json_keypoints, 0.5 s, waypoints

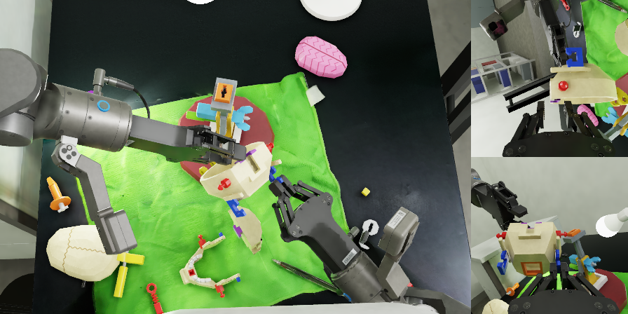R 292 -44 182, 75 64 17, 65 -68 -34, 5. L 312 21 254, -6 -85 -53, 11 52 -85, 27. Camera 105 19 891, 30 -1 -95, -3 -100 0
{"right": {"points": [201.7, -119.9, 162.5, 284.0, -35.1, 186.7, 300.2, -52.1, 178.1]}, "left": {"points": [319.2, 122.3, 316.9, 314.0, 32.7, 233.9, 309.1, 8.5, 273.3]}}

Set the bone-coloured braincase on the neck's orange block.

{"right": {"points": [201.8, -120.1, 162.5, 285.7, -36.9, 185.9, 298.7, -50.5, 179.0]}, "left": {"points": [316.3, 101.8, 302.3, 310.6, 12.5, 219.0, 305.7, -11.9, 258.8]}}
